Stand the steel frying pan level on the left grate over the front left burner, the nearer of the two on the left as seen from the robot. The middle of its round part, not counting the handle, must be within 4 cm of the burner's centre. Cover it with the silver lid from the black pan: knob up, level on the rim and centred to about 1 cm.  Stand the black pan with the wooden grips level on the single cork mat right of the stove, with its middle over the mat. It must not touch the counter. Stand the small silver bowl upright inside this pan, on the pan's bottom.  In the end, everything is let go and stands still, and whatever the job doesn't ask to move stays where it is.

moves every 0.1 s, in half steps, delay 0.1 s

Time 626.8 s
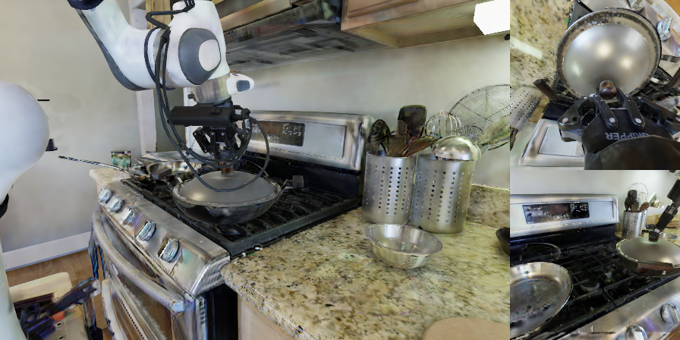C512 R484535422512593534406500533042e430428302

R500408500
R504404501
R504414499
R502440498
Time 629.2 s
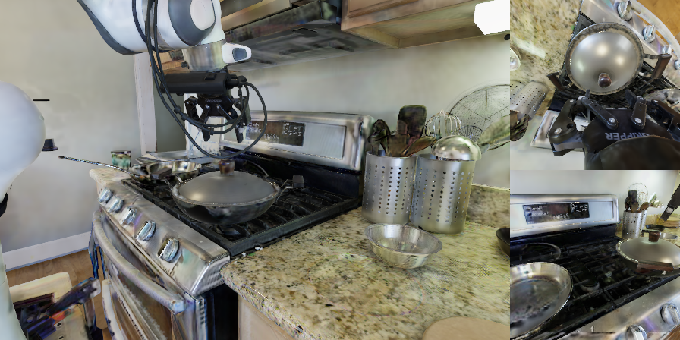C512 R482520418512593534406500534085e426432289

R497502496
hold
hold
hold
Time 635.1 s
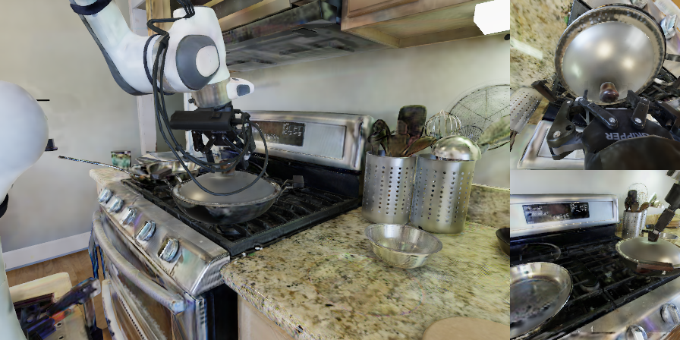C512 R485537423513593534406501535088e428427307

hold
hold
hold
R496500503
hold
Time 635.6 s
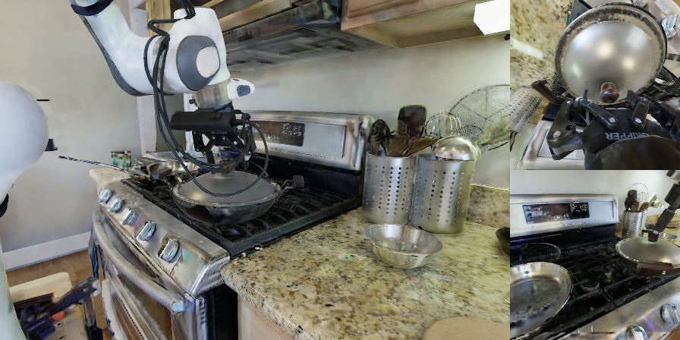C512 R485537423513593534406501535088e429427307

hold
hold
hold
hold
R500498498500500500460
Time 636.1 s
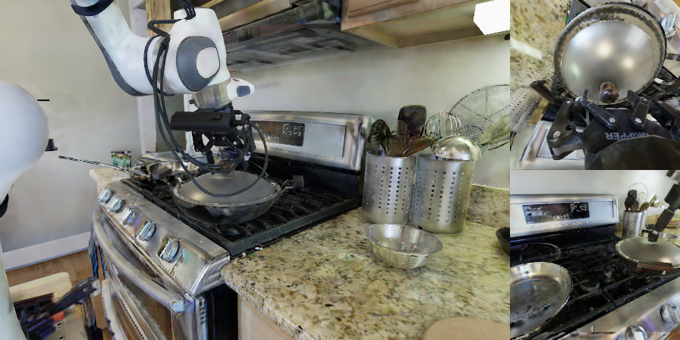C512 R484537423513593534406500535088e429427307

R500498498500500500460
R500498498500500500460
R500498498500500500460
R500498498500500500460
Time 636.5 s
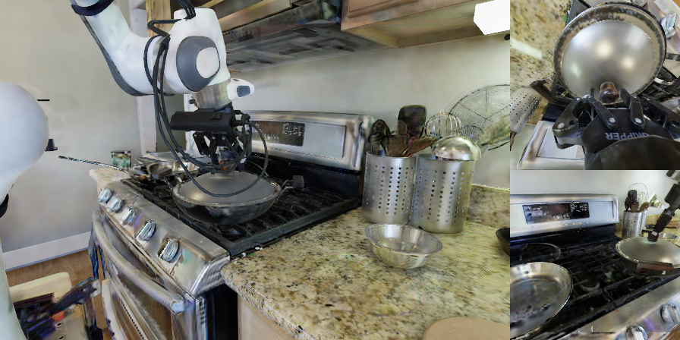C512 R484537423513593534406500535059e429427307

R500500498500500500460
R500500498500500500460
R500500498500500500460
R500500498500500500460
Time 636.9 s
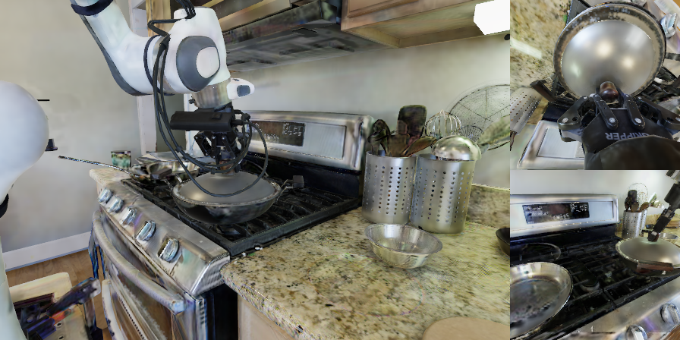C512 R484537423513593535406500535042e429427307

R500500498500500500460
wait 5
R500498498
R500494498
R500490498
R500486500
R500484500
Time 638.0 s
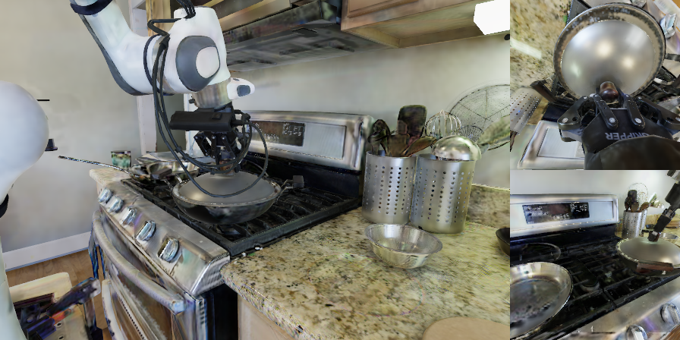C512 R484537423513593535406500535042e429427306

R498482502
R501480504
R501482504
R501484504
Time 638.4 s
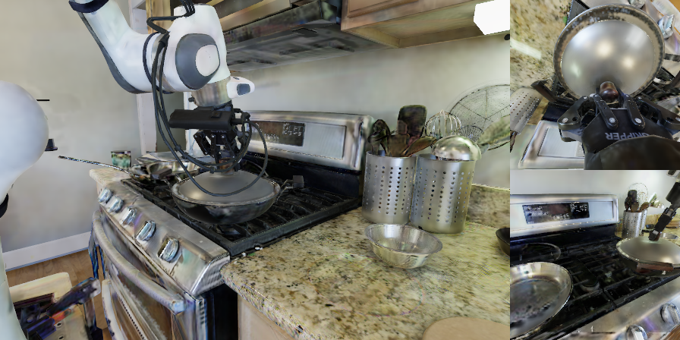C512 R484536423512593535406499535042e429427305

R503486504
R503488504
R503488504
R503490504
R503490506
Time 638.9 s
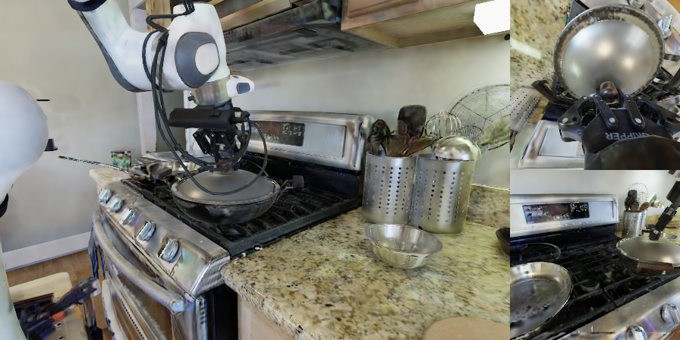C512 R484536423512593535406499534042e429427305

R505492505
R507494503
R507496503
R504498501
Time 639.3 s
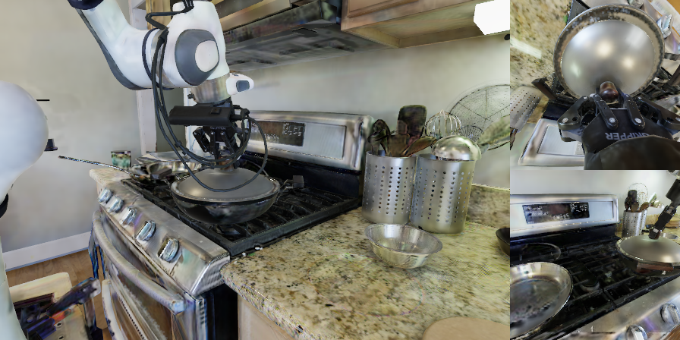C512 R484535423512593535406500534042e428427304

hold
hold
hold
hold
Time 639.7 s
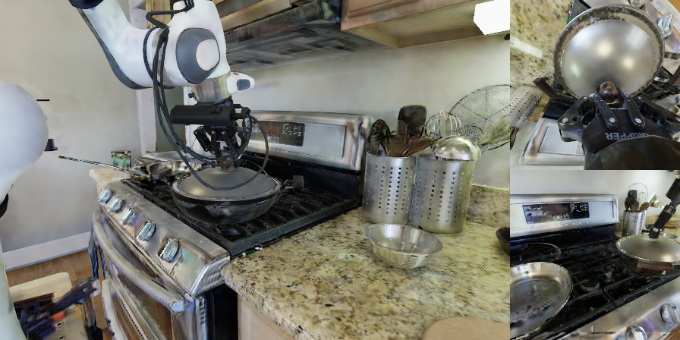C512 R484534423513593535406500534042e428427304

R500484500
R500466500
R492438512
R484416521
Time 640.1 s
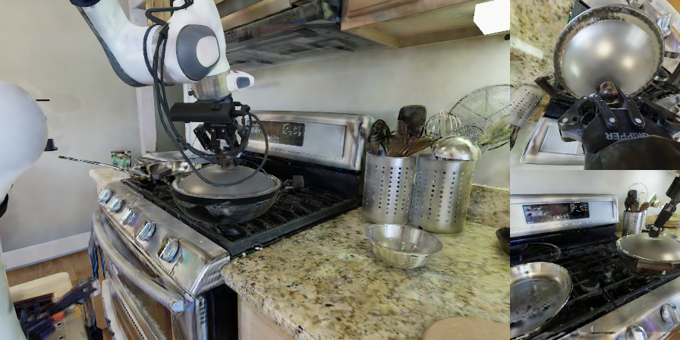C512 R484532423513593534406501535042e428427304

R459420551
R439432575
R421450596
R411464610
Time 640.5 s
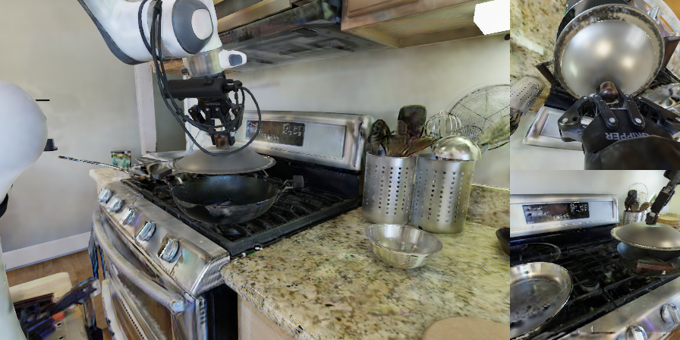C512 R479520430514593535406502535042e426427302

R411470619
R415474622
R418478625
R420482627
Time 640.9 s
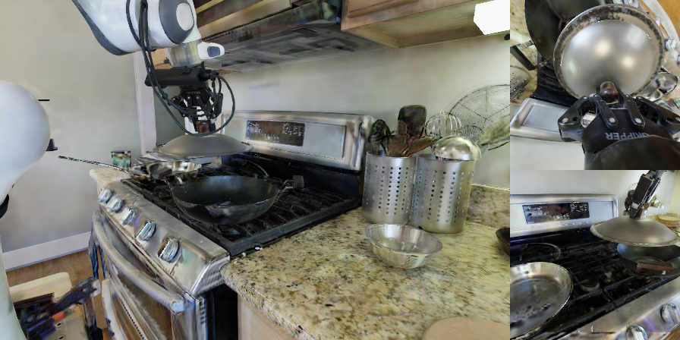C512 R465513446513592536406500534042e425425311

R418494627
R419502629
R419518629
R419528631
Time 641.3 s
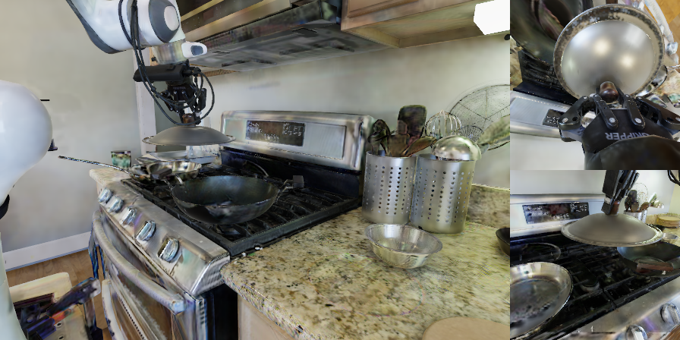C512 R452510463513592536406500534042e421424325

R421544629
R421554629
R423564629
R425568630
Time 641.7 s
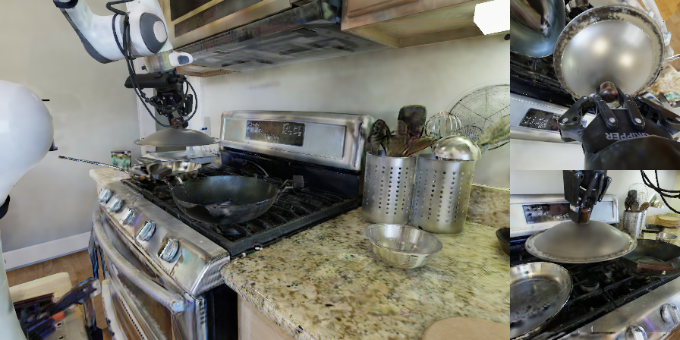C512 R439514479513593534406500534042e414425342

R425570632
R426572634
R427572632
R429570631
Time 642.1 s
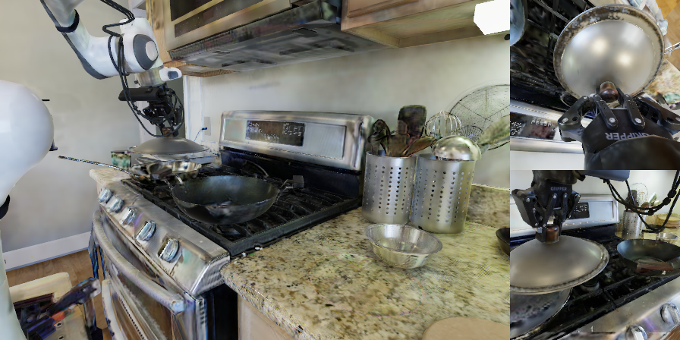C512 R427523494513593533406501534042e407431358

R440570615
R452572599
R474566568
R490560545
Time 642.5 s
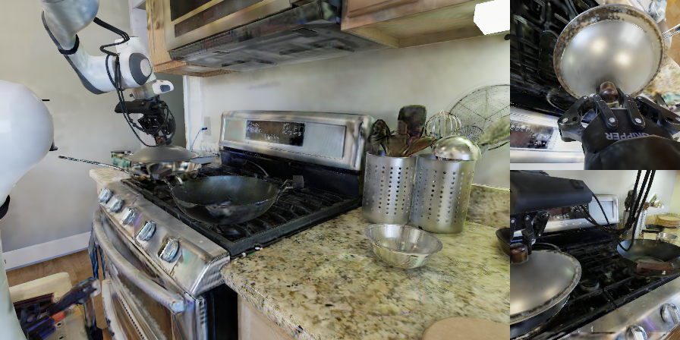C512 R417532508513593533406501534042e401439371

R499540529
R504526520
R503514516
R501510514
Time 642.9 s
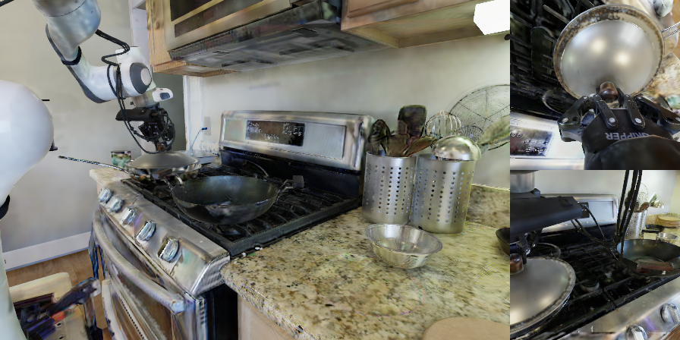C512 R416537511514593533406502535042e400442375

R500512512
R498514511
R500514510
R501512508
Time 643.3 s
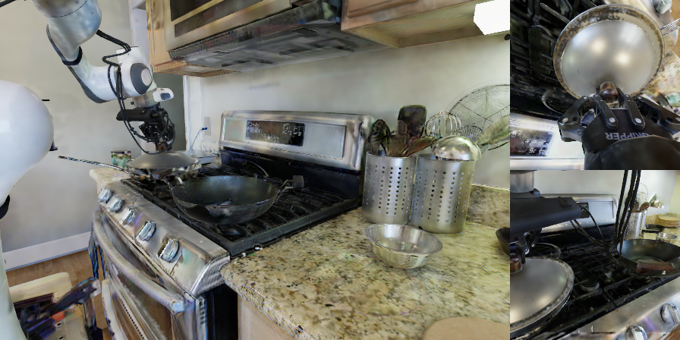C512 R416537512513593534407501536042e400442376

R501506504
hold
hold
R500496500
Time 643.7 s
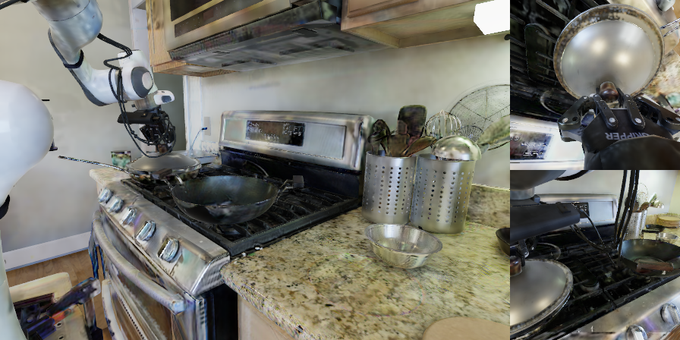C512 R416538513513593534406500535042e400443377

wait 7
R501508496
R503516495
R503522495
R503528495
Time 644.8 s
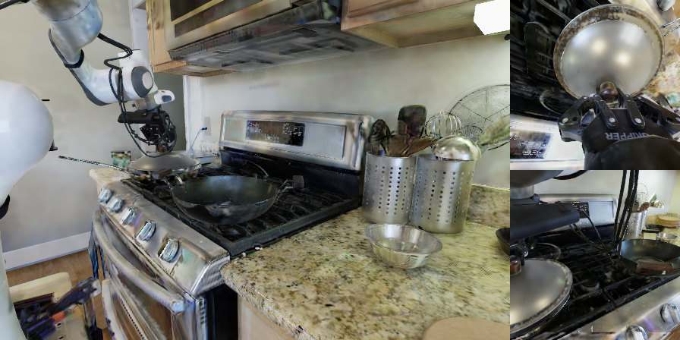C512 R416538513513593534406500535042e400444377

R501526496
R502522498
R500514498500500500527
R500508498500500500527
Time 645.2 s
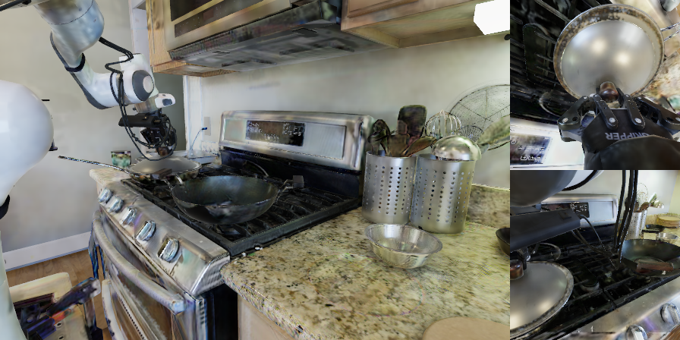C512 R417541512513593534406501535042e400444378

R500506498500500500527
R500506498500500500519
R501508496500500500509
R501508496
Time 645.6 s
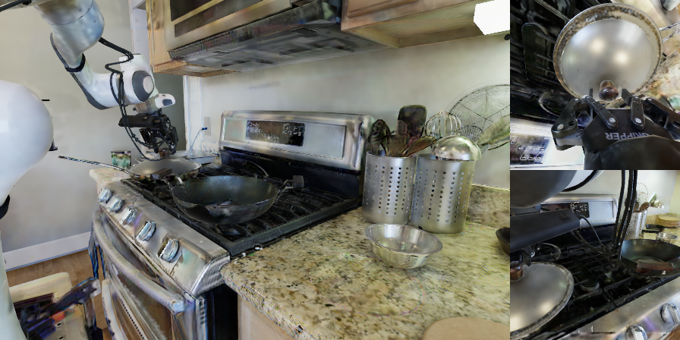C512 R417541513513593534406500535069e400444378

R501508496
R499508496
R499508496
R499506496
hold
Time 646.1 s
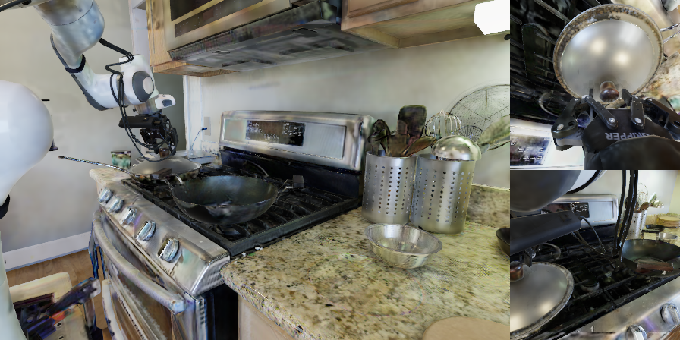C512 R417542512513593534406500535069e400444378

hold
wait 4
R497480494
R495464487
R493440475
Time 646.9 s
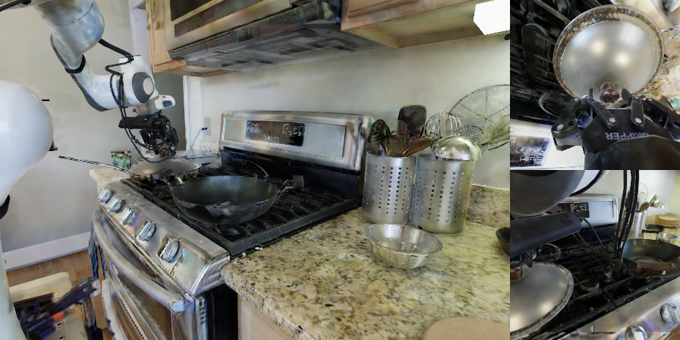C512 R417542512513593534406500535069e400444378

R493420463
R515432438491510498500
R537450418484520493500
R573476391478536490493
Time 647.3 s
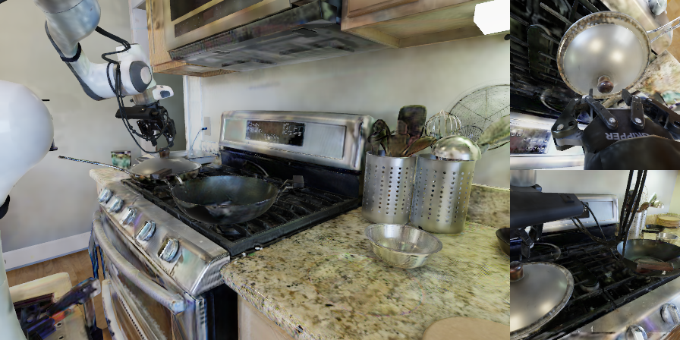C512 R416533510512593535406499535069e401440373

R594494374473546487493
R610502359468554484490
R617502354468560484495
R618500351468562482491
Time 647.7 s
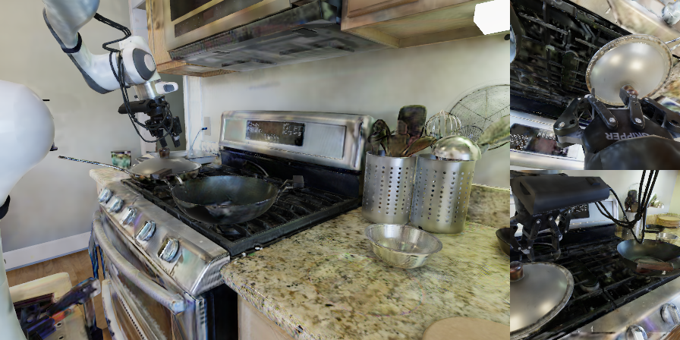C512 R429533494523596518416510553059e402436368

R618496351470562481495
R619496353470562481492
R617494356470562481500
R606492370472556481492
